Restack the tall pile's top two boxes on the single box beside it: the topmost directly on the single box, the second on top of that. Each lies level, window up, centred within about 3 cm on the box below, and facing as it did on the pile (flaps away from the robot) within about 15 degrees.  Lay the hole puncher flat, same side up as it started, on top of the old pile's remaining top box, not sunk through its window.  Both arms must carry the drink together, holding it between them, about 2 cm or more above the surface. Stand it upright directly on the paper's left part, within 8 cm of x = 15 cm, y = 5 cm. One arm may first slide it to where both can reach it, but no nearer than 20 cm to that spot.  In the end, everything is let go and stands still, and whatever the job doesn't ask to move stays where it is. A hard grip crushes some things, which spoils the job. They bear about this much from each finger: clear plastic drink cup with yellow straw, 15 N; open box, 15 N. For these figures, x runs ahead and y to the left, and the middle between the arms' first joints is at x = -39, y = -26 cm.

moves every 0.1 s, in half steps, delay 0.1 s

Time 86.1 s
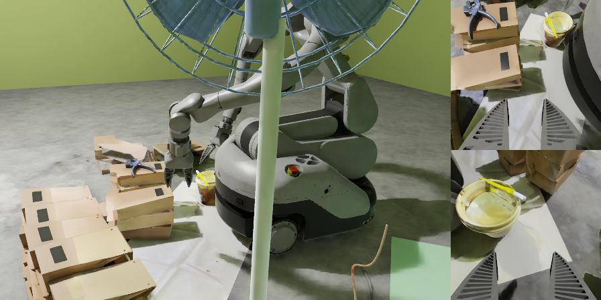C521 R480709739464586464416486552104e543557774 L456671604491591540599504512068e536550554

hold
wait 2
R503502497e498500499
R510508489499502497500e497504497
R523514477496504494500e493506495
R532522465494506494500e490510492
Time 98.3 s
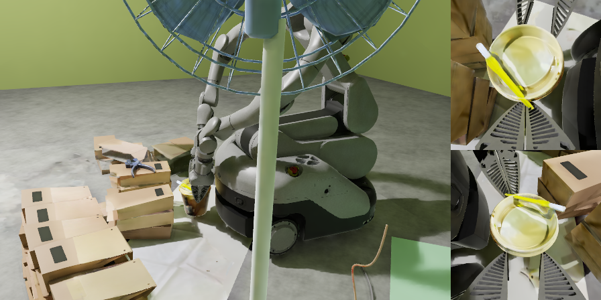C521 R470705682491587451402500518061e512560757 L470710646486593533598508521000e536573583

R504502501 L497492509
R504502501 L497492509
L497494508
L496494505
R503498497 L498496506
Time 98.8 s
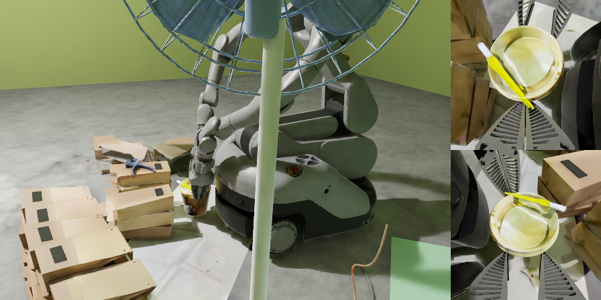C521 R470706683491587451402500518061e512560757 L470709646486593534598507521000e536573581

R503498497 L498496506
R503498497 L499498504
R504500495 L499498504
R504500495 L499498504
R503498497 L499498504
R503498497 L499498504
R504498495 L499498504
R504500495 L499498504
R504500495 L499498504
R504498495 L499498504
R503492486 L498492493
R503488475 L498486482
R503484469 L498482476
R503484467 L498482476
R503482467 L498482476
R501482468 L498482476
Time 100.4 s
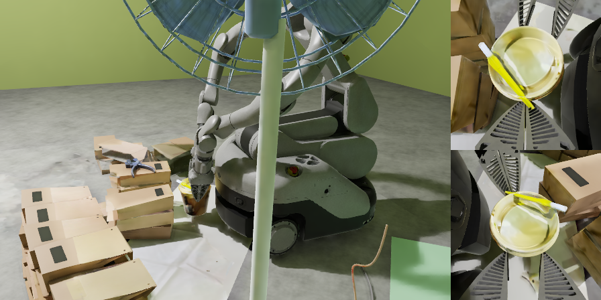C521 R470703677491587452402500518061e511559756 L470706641486593534598507521000e537572576

R501482468 L497484478
R499482468 L498484476
R500482466 L499484474
R498480463 L499484474
R498480463 L499484474
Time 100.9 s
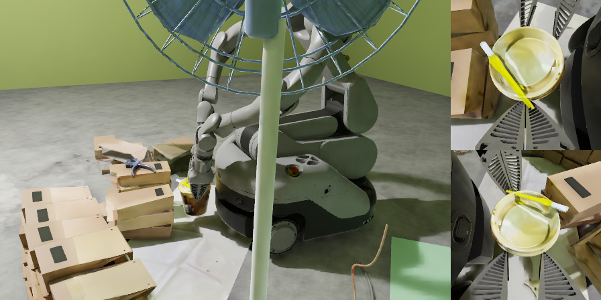C521 R471699671491587452402500518061e509558756 L471702634486593534598507521000e539570569

R498482463 L499484474
R498482463 L499484474
R498482465 L500486477
R498482465 L501486475
R498482463 L501486475
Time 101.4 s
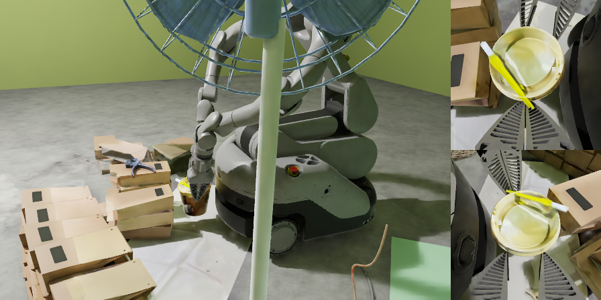C521 R471696664491587452402500518061e507557754 L471699628486593534597507521000e541568564

R498482463 L499486472
R498484463 L499486474
R498484465 L499486474
R498484465 L501486475
R497484467 L500486477
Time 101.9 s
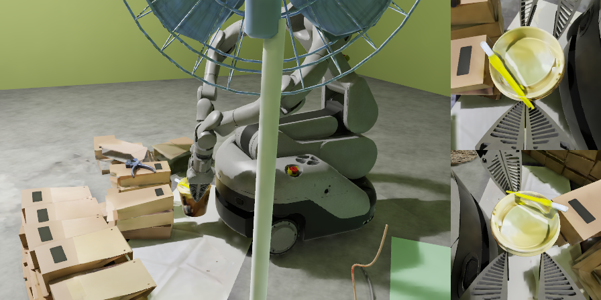C521 R471693657491587451402500518061e505558752 L471696621486593534597507521000e542565559

R500486466 L500488477
R500486466 L499488474
R500486464 L499490472
R498486463 L499490472
R500488464 L501490473
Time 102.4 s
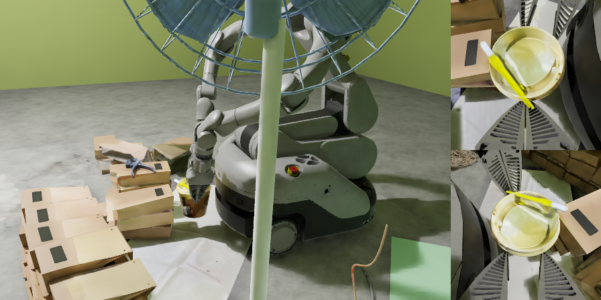C521 R471691650491587451402500518061e503558749 L471694614486593534597507521000e544563555

R500488464 L501488475
R500488466 L501490475
R500488466 L499490474
R500490464 L499492474
R501492462497500501500 L499494472
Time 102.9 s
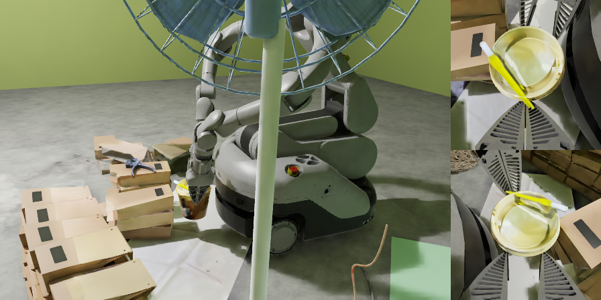C521 R471689643491587451402500518061e500559745 L471692607486593534597507521000e546561551

R501492462 L499494472499502502500
R502492465 L501492473
R504494465 L501492475501500503500
R503494467 L501494475
R503496467 L501496475501500504500
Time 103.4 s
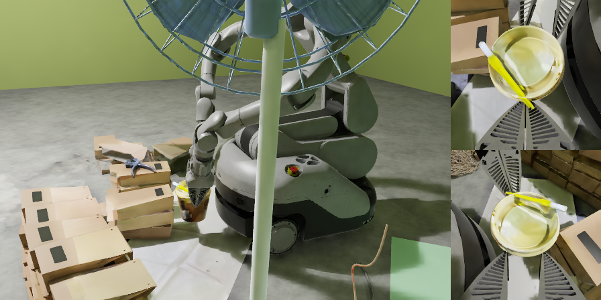C521 R471688636490586451402499518061e498561741 L472691599485593533597508521000e549559548

R506498466 L503498475
R506498466 L503500474501500504500
R507498464498502499500 L501500473501500504500
R507498464 L501500473500500506500
R506500466 L501500473
